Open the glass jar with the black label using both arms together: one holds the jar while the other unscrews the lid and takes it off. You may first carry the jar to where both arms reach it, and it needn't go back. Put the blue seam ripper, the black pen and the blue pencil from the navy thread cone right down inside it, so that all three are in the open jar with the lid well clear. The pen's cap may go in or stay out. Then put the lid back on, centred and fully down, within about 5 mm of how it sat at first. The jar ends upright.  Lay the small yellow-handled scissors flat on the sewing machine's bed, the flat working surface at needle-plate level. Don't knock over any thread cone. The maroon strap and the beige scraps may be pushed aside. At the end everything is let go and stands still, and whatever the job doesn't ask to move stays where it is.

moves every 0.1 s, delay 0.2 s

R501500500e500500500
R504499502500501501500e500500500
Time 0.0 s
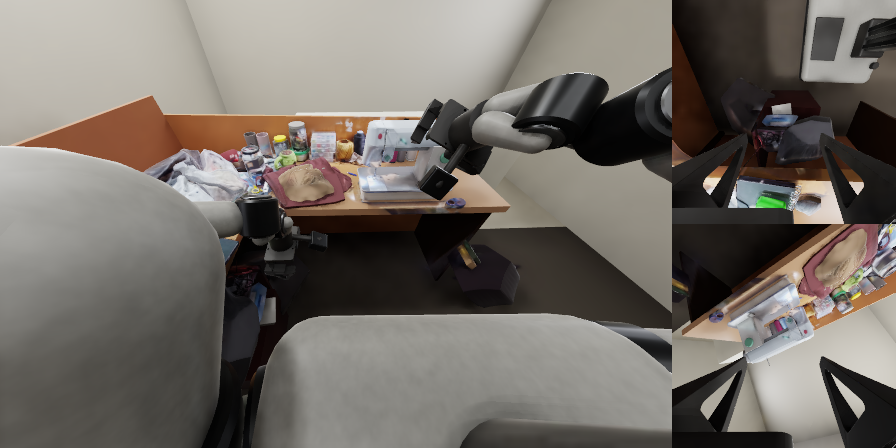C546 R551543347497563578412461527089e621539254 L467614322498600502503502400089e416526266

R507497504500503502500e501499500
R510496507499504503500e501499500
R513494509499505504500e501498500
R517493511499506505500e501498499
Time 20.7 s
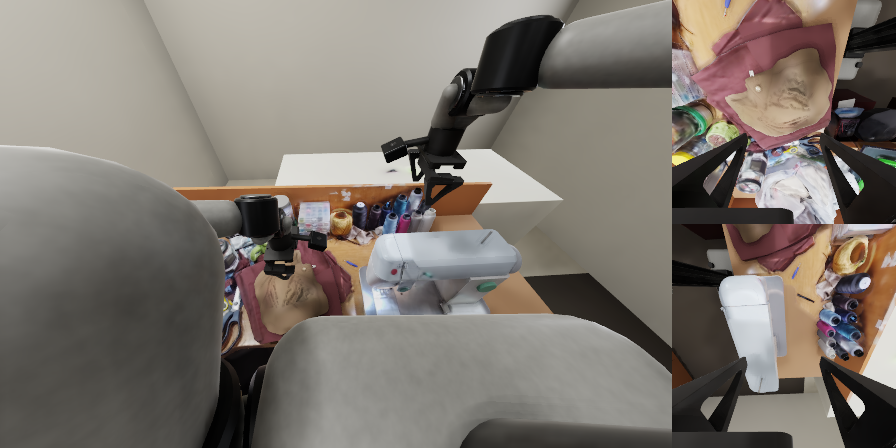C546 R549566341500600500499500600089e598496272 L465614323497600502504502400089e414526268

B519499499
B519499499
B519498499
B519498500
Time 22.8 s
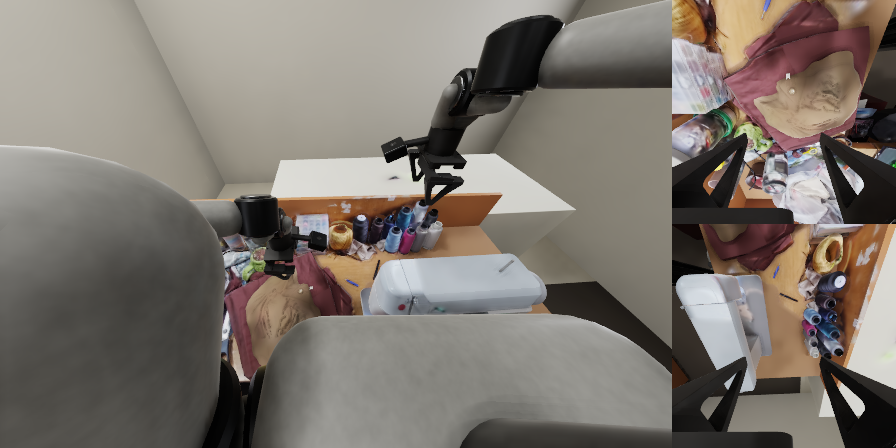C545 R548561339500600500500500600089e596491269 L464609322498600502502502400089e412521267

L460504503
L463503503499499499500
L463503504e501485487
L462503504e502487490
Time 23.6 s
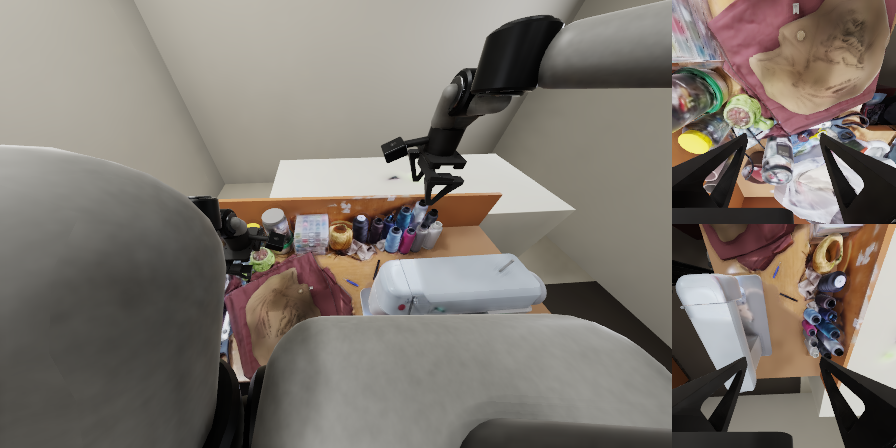C545 R548561339500600500500500600089e596491269 L436612325499600501502501400089e410513256

L464503503
L464503503
L465504503499500499500
L468504503
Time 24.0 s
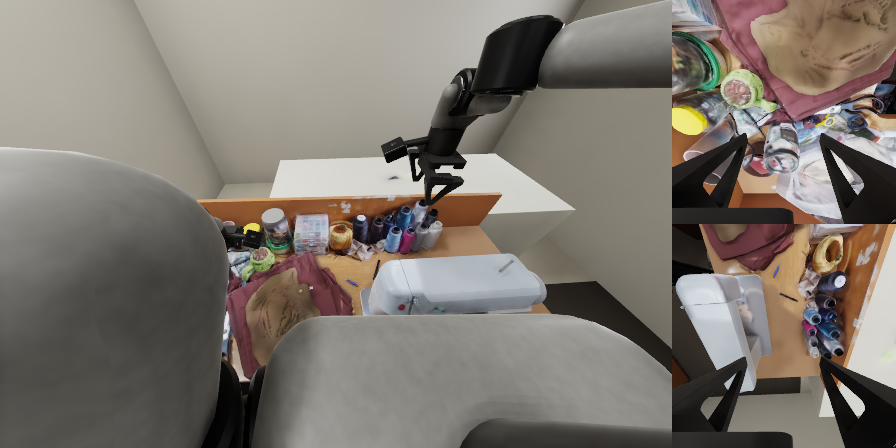C545 R548561339500600500500500600089e596491269 L421614328499600501502501400089e410512254

L479503501
L486505499
L486505499
L483505500
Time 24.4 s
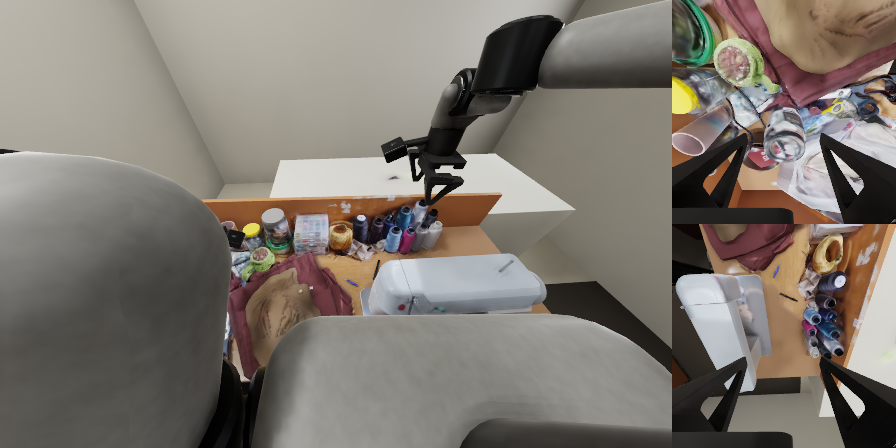C545 R548561339500600500500500600089e596491269 L410615329500600501503501400089e410513255

L488504500
L492503501
L494502502
L494501502
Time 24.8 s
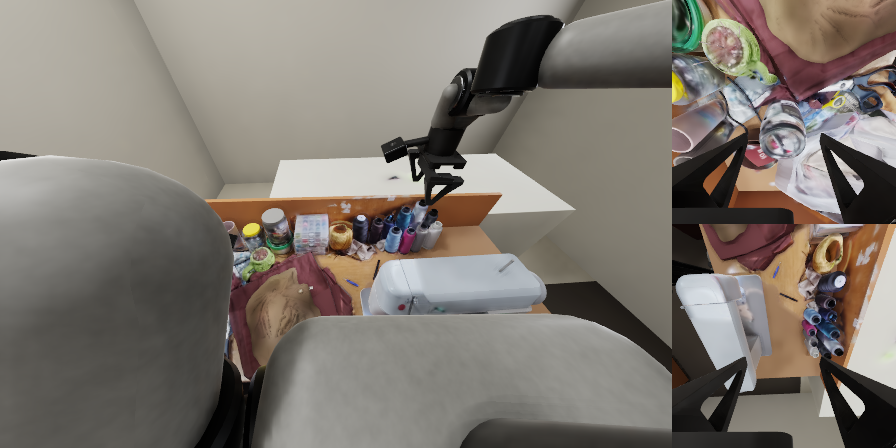C545 R548561339500600500500500600089e596491269 L404617328500600500503500400089e409514255

L494501502
L495501502
L495501502
L495501502
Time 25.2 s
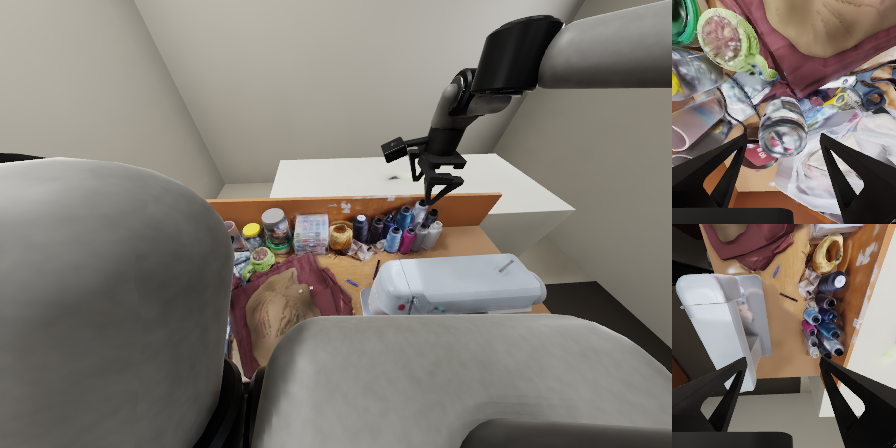C545 R548561339500600500500500600089e596491269 L401618328500600500503500400089e409514256

L497500502
hold
L501499502
L501499502
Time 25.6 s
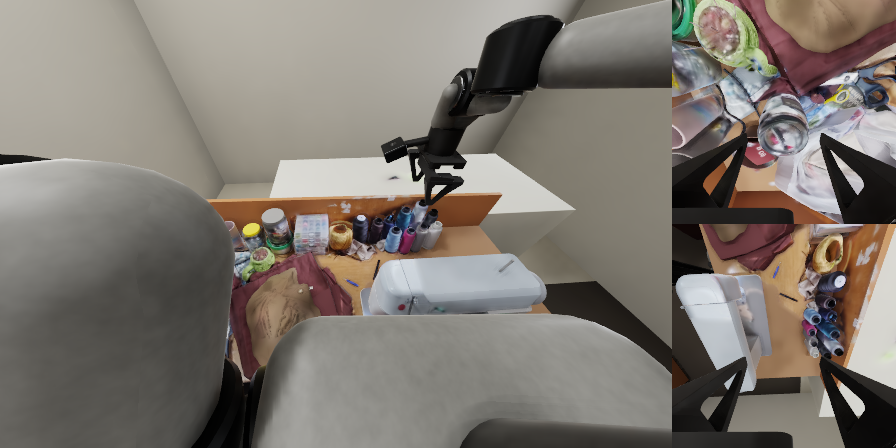C545 R548561339500600500500500600089e596491269 L400619328500600500504500400089e409515256

L501499502
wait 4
L500511500
L500521499
L502525496
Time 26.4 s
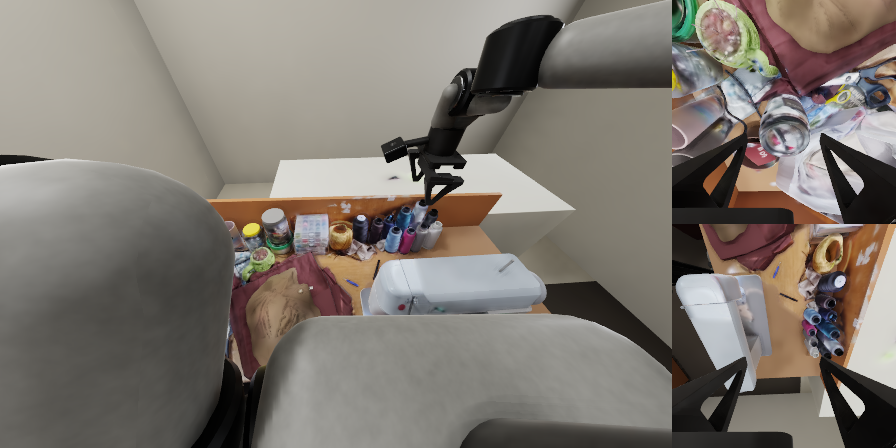C545 R548561339500600500500500600089e596491269 L400619329500600500503500400089e409515256

L500518497
L496513498
L496506499
L494502500
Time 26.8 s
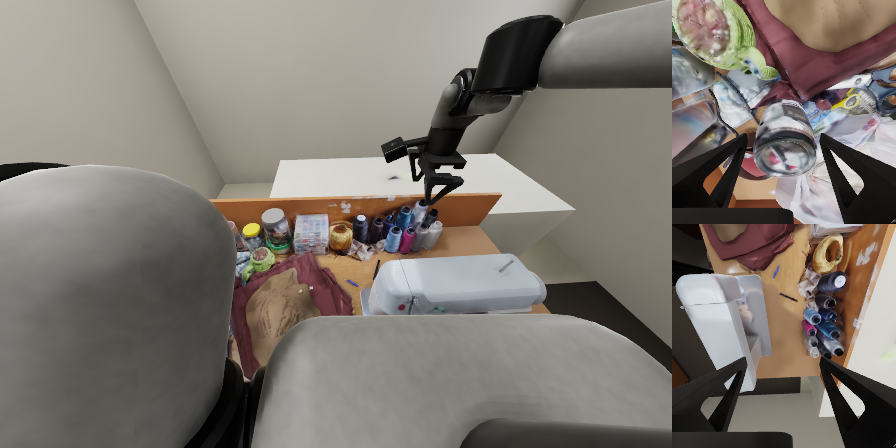C545 R548561339500600500500500600089e596491269 L400628329500600500503500400089e409520259

L493500500
L490501499
L493501498
L494500499
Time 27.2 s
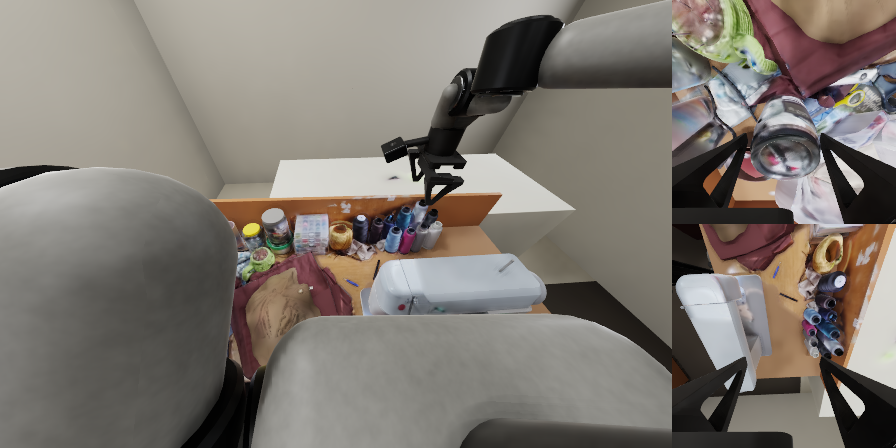C545 R548561339500600500500500600089e596491269 L397629329500600500503500400089e409521260

L495499500
L493499500
L494499500
L497499499
